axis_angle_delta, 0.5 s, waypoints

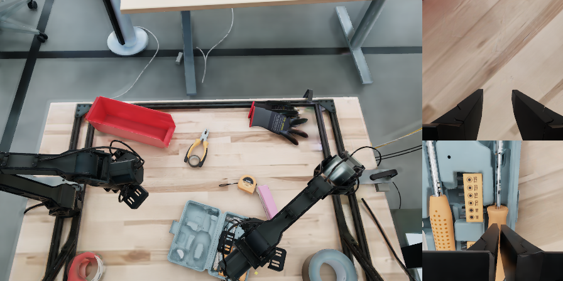R -224 -85 55, 0 0 -100, -42 -91 0, 0. L 17 241 138, 19 -24 -95, -77 -64 1, 27. Camera -323 53 1052, 44 -7 -89, -14 -99 1

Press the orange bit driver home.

right position: 0.1 0.0 -1.2; rotation: -0.24 0.90 0.36 0.4
left position: 0.0 0.0 0.0; rotation: -0.50 0.01 -0.86 0.2; gripper: 2.8
